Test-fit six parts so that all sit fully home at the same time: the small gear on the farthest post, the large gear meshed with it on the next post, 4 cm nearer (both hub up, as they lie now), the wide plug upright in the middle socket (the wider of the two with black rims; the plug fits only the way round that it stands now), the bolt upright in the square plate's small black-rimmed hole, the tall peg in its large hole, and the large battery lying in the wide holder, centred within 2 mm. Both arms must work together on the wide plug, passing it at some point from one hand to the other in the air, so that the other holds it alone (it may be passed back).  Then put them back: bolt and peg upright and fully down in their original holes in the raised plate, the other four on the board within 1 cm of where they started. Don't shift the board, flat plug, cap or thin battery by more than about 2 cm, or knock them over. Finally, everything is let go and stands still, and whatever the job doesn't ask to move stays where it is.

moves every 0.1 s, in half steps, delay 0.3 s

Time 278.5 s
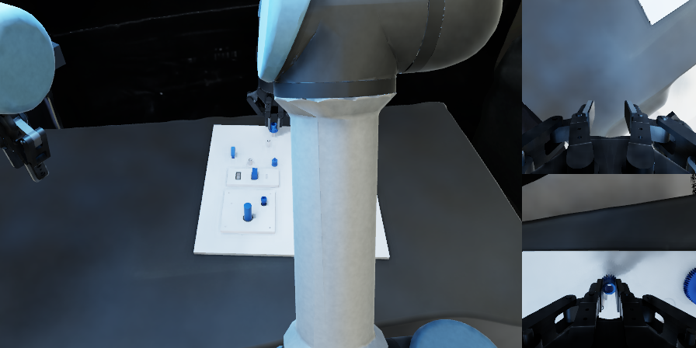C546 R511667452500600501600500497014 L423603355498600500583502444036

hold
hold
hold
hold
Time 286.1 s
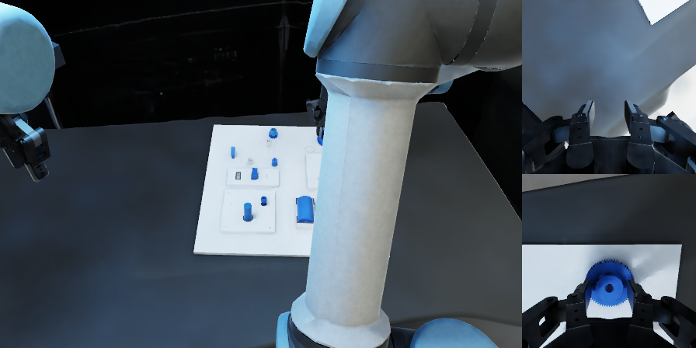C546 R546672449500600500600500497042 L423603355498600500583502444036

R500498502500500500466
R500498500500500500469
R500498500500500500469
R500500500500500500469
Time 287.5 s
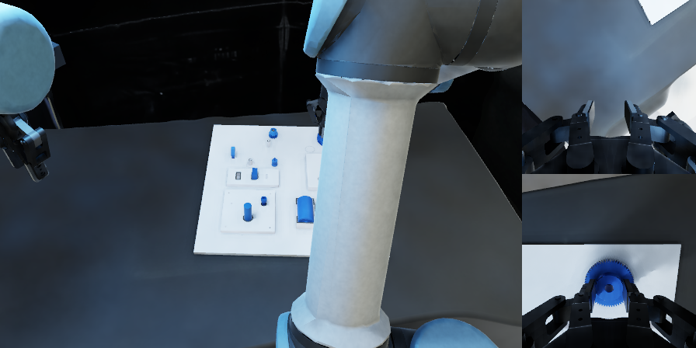C546 R546671449500600500600500497031 L423603355498600500583502444036

R502472502
R502482502
R502488500
R502492500
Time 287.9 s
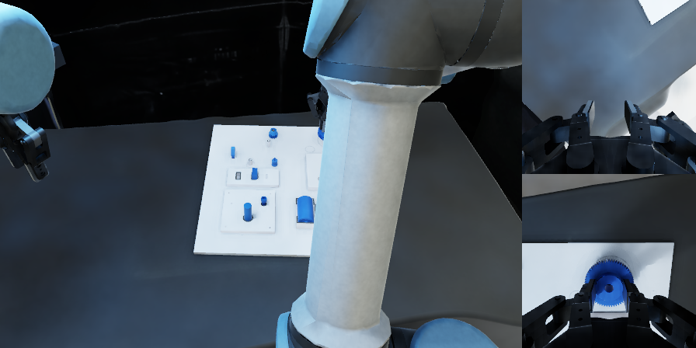C546 R546666449500600500600500497031 L423603355498600500583502444036

R500494500
hold
hold
hold
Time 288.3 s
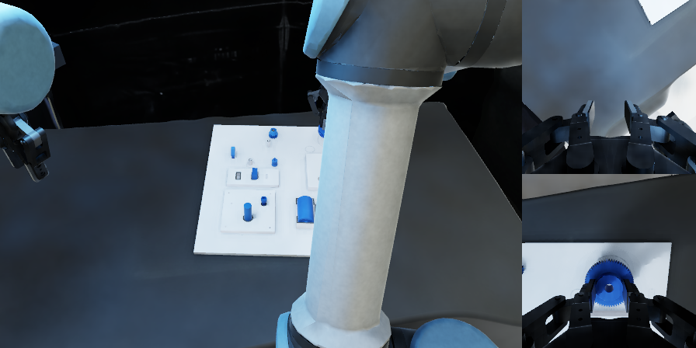C546 R546665449500600500600500497031 L423603355498600500583502444036

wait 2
R452502498
R347504486
R246504466
R266506466
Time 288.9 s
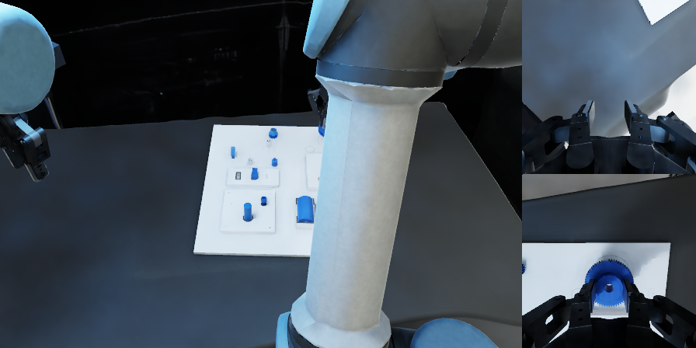C546 R546664449500600500600500497031 L423603355498600500583502444036

R273508457
R345508465
R400508475
R443508485
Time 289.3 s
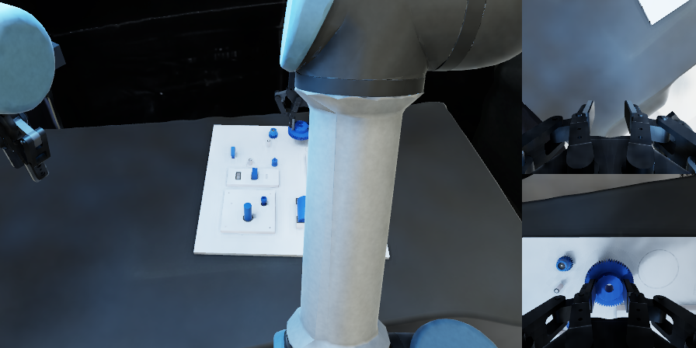C546 R521664446500600501600500497031 L423603355498600500583502444036

R473508491
R488508497
R500506500
R508504503
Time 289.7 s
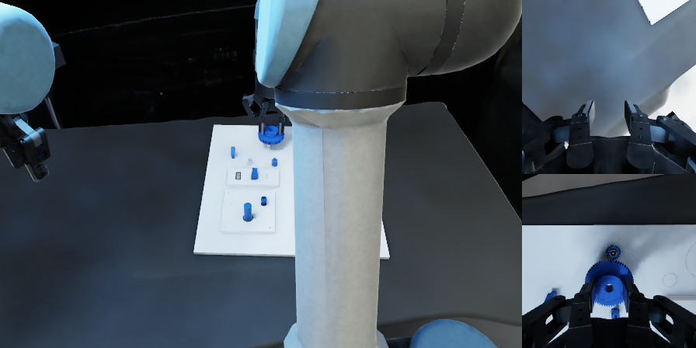C546 R508664443499600501600501497031 L423603355498600500583502444036

R510502503
R512500503
R510498503
R508498503
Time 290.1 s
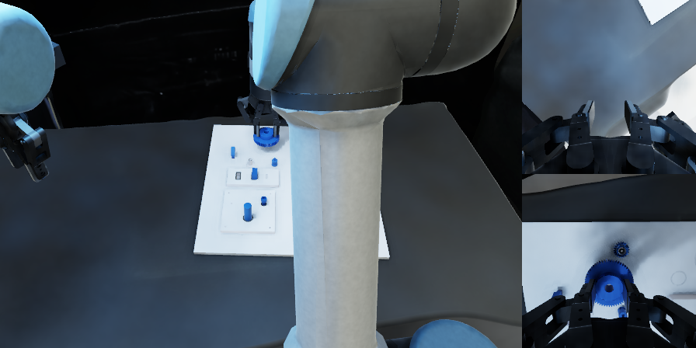C546 R507665443500600500600500497031 L423603355498600500583502444036

R506498501
hold
hold
hold
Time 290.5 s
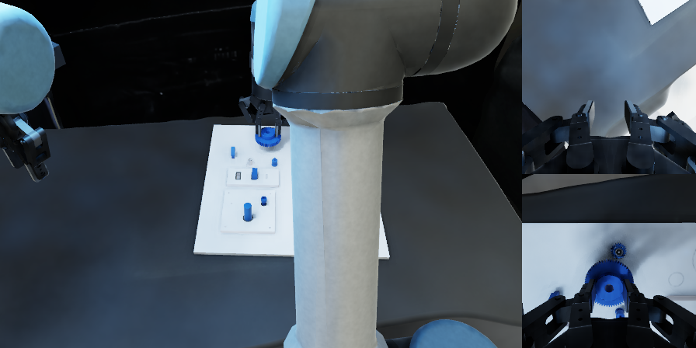C546 R508665443500600500600500497031 L423603355498600500583502444036

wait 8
R498502500
R498506498
R500508498500502500490
R500510496
R500510496498504500490
R500510496
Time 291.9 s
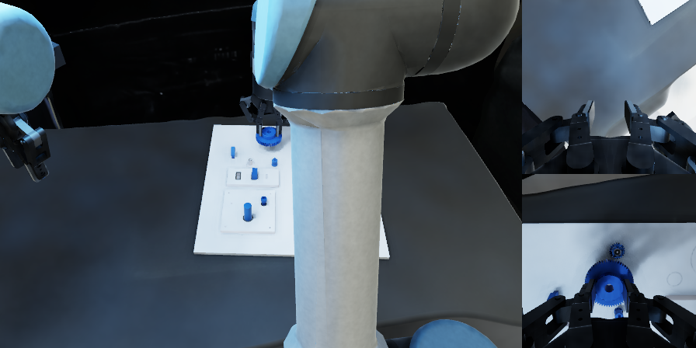C546 R508665443500600500600500497031 L423603355498600500583502444036

R500512496
R500512496
R500514496
R500516496
